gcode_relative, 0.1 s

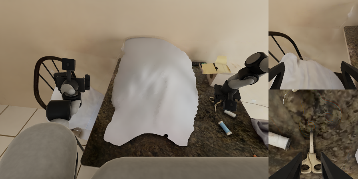R 481 -359 36, 0 0 -100, 34 94 0, 29. L 537 327 172, 96 13 -23, 9 -98 -17, 89. Base. Camera 65 62 560, 70 0 -71, 0 -100 0

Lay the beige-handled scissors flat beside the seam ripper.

T1 G91 G1 X0.3 Y0.3 Z-3.1 A0.0 B0.0 C0.0 S30.1
